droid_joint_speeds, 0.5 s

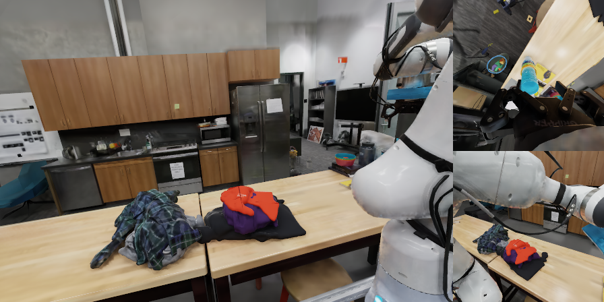R joints -14 -18 -37 -124 -13 122 15, 306 -435 401, 11 -16 -98, 87 49 2, 88. Camera -208 434 566, 94 -23 -26, -26 -96 -9

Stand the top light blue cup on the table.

[-0.01, 0.06, -0.05, 0.05, 0.05, 0.02, -0.08, 0.00]
